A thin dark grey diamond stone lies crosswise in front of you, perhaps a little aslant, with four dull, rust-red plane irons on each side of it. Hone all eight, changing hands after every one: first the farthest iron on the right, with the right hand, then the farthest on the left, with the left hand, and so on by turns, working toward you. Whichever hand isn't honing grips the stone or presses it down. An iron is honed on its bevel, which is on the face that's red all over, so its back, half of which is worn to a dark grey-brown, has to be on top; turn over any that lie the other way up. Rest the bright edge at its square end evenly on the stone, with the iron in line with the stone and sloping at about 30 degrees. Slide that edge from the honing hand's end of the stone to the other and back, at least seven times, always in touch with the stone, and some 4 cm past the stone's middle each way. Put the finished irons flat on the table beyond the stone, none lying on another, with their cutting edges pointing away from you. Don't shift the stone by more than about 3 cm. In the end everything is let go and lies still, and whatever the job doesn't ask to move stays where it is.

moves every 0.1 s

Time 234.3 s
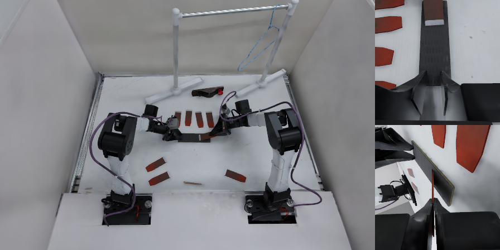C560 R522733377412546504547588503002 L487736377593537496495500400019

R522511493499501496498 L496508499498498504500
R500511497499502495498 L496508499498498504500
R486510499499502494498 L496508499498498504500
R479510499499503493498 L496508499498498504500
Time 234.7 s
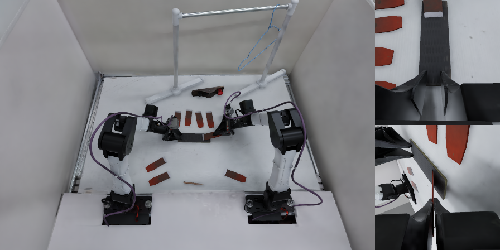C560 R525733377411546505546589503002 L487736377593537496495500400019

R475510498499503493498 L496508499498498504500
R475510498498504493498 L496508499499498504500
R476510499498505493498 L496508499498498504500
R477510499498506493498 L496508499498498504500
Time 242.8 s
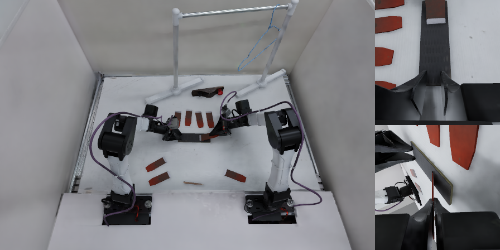C560 R521733377412547503547588496002 L487736377593537496495500400019

R473501510505503496498 L496508499498498504500
R473501510505503496498 L496508499498498504500
R472501510505504496498 L496508499498498504500
R472500510505504496498 L496508499498498504500
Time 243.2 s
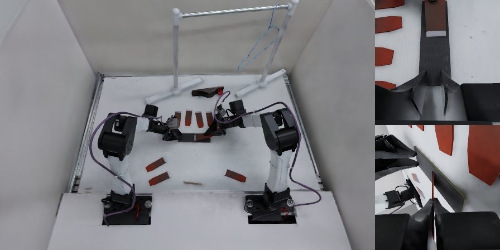C560 R514733377413549504548587495002 L487736377593537496495500400019

R472500509505505496498 L496508499498498504500
R472500509505505497498 L496508499498498504500
R471499509505506497498 L496508499498498504500
R472499508505506497498 L496508499498498504500
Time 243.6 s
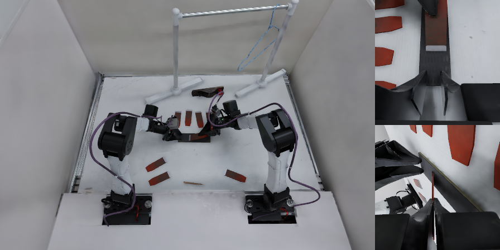C560 R507733377414550506550586494002 L487736377593537496495500400019

R473499508505506497498 L496508499498498504500
R495501505504502498498 L496508499498498504500
R516504503503498499498 L496508499498498504500
R527505502502496499498 L496508499498498504500
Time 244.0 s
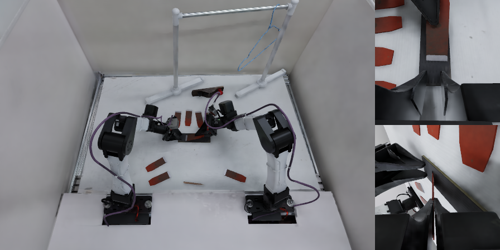C560 R505733376414551507550586494002 L487736377593537496495500400019

R539505500502495500498 L496508499498498504500
R545505501503495501498 L496508499498498504500
R546505501504495501498 L496508499498498504500
R548505500505496501498 L496508499498498504500
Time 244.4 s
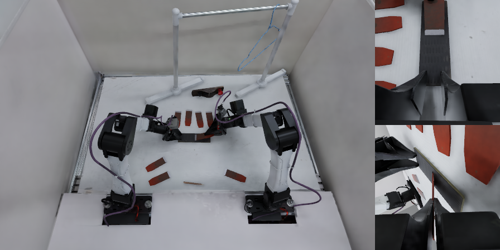C560 R518733377412548505548588494002 L487736377593537496495500400019

R548505498505496501498 L496508499498498504500
R538505497505496500498 L496508499498498504500
R516504501505498499498 L496508499498498504500
R495503505505499497498 L496508499498498504500
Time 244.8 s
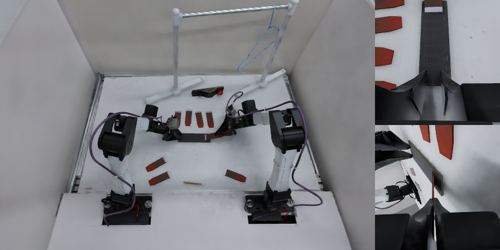C560 R528734377411546505546589495002 L487736377593537496495500400019

R482502507505499496498 L496508499498498504500
R475502507506499496498 L496508499498498504500
R471502507506500496498 L496508499498498504500
R471501509505501496498 L496508499498498504500
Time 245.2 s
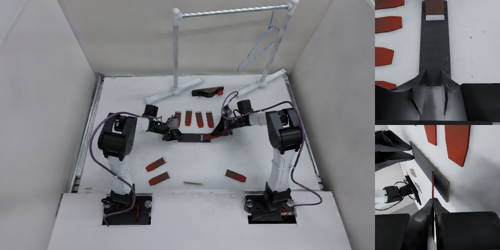C560 R523734377412547504547588496002 L487736377593537496495500400019

R473501510505502496498 L496508499498498504500
R474500510504503496498 L496508499498498504500
R473500510505503496498 L496508498498498504500
R472500510505504496498 L496508499498498504500
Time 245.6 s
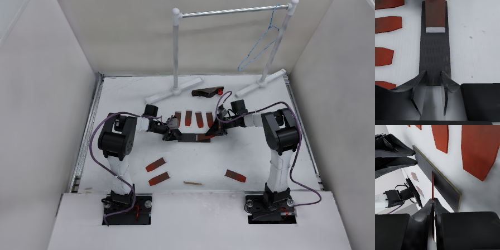C560 R516733377413548504548587495002 L487736377593537496495500400019

R471499510505504497498 L496508499498498504500
R471499509505505497498 L496508499498498504500
R472499509505505497498 L496508499498498504500
R472499509505505497498 L496508499498498504500
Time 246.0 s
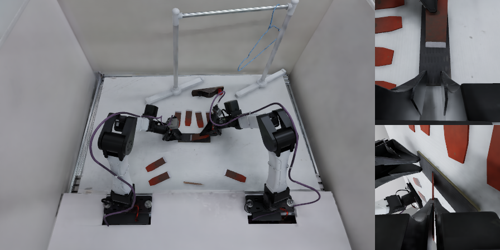C560 R509733377414550506550586494002 L487736377593537496495500400019

R473499508505506497498 L496508499498498504500
R474499508505506497498 L496508499498498504500
R494501506504502498498 L496508499498498504500
R516503503503498499498 L496508499498498504500
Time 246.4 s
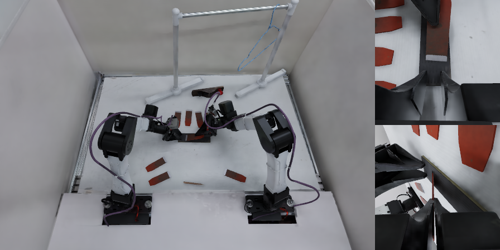C560 R504733376414551507551586494002 L487736377593537496495500400019

R527505502503496499498 L496508499498498504500
R538505501503495500498 L496508499498498504500
R542505501503495501498 L496508499498498504500
R541504501504495501498 L496508499498498504500
